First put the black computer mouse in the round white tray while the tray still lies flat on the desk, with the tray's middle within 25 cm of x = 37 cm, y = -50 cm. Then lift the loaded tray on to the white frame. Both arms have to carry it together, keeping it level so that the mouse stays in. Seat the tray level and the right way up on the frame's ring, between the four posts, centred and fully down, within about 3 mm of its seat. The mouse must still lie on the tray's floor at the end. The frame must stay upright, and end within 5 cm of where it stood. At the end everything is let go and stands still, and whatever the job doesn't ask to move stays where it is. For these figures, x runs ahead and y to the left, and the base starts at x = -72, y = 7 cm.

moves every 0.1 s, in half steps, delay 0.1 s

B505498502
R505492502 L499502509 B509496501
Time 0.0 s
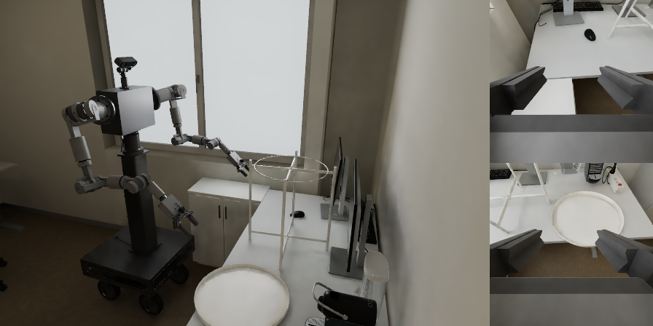C520 R438714593569568475465502406075e306668637 L510726805569566469461498408075e380670862 E500536

R505494502 L499502509 B514494501
R505494502 L500502506 B517492501
R505492502 L500500504 B518491501
R505492502 L500500504 B518491501
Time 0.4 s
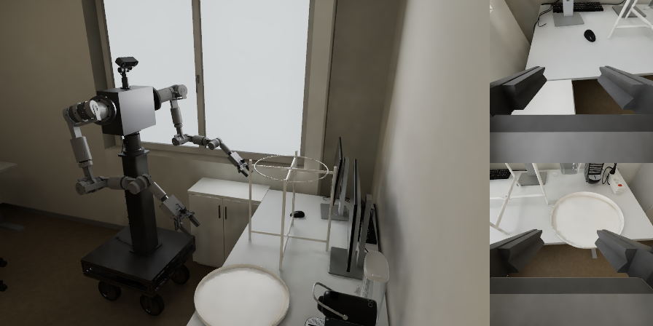C520 R440714591569568475465502406075e309668635 L512726803569566469461498408075e382670861 E500536

R503496501 B518491500
B518491500
B518491501
B518491500
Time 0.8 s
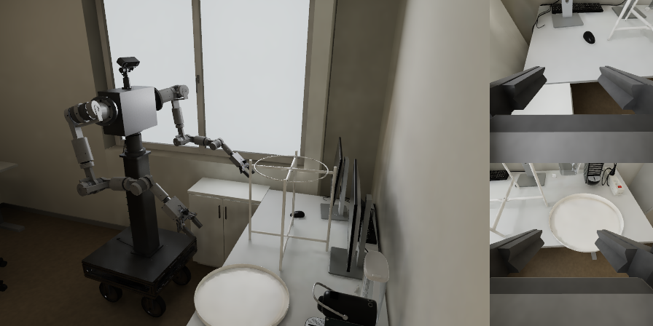C520 R444714587569568475465502406075e312668632 L515726800569566469461498408075e385670857 E500536

B518491500
B518491501
B518491501
B518491501
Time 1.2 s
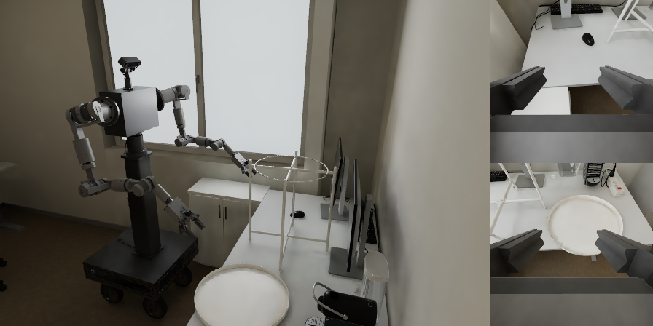C520 R447714584569568475465502406075e316668628 L519726796569566469461498408075e388670854 E500536

B518491500
B518491500
B518491501
B518491500
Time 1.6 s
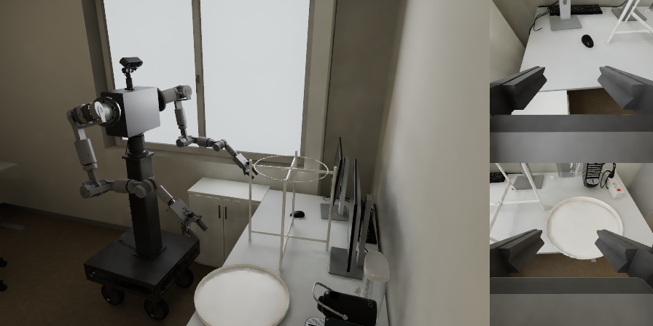C520 R451714581569568475465502406075e319668625 L522726793569566469461498408075e392670850 E500536

B518491500
B518491501
B518490501
B518490501
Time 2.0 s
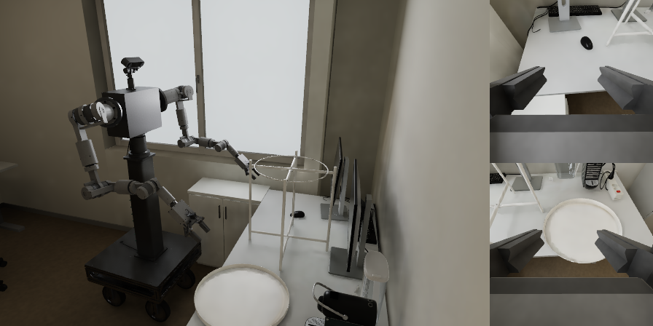C520 R454714577569568475465502406075e322668622 L525726790569566469461498408075e395670847 E500536

B518490501
B518491501
B518491500
B518491500
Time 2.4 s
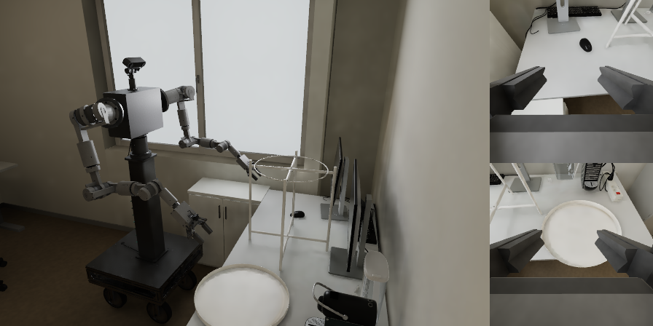C520 R458714574569568475465502406075e326668618 L529726786569566469461498408075e398670843 E500536

B518491501
B518491500
B518491500
B518491501
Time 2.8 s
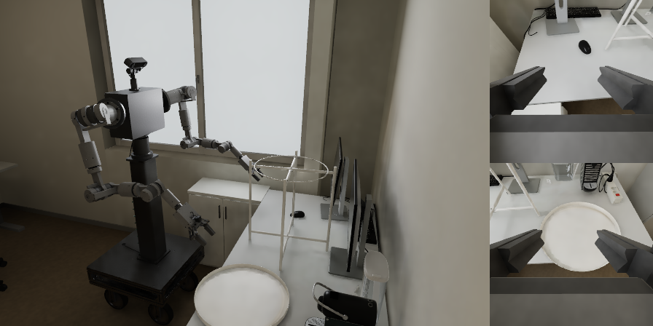C520 R461714570569568475465502406075e329668615 L532726783569566469461498408075e402670840 E500536

B518491501
B518491501
B518491500
B518491500
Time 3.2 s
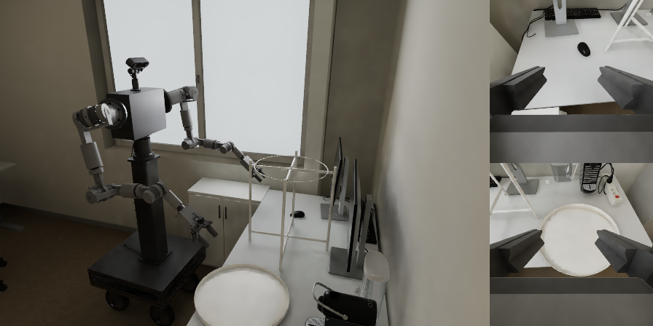C520 R465714567569568476465502406075e333668611 L535726780569566469461498408075e405670837 E500536

B518491501
B518491501
B518491500
B518491500
